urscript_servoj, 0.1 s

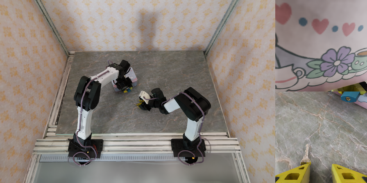R joints 35 107 33 34 -26 -17, 281 -21 13, 31 75 -59, 91 -41 -4, 25. L joints -24 122 92 -50 15 -53, 369 60 49, 1 -30 -95, 40 -87 28, 23. Camera -162 6 963, 49 -1 -87, -1 -100 1
servoj([0.6049, 1.8657, 0.5705, 0.5926, -0.4535, -0.3038]) # right
rq_move(187) # right
servoj([-0.4272, 2.1319, 1.6041, -0.8797, 0.2666, -0.9237]) # left
rq_move(192) # left

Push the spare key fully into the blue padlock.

servoj([0.6248, 1.8600, 0.5615, 0.6438, -0.4249, -0.2636]) # right
rq_move(188) # right
rq_move(255) # left
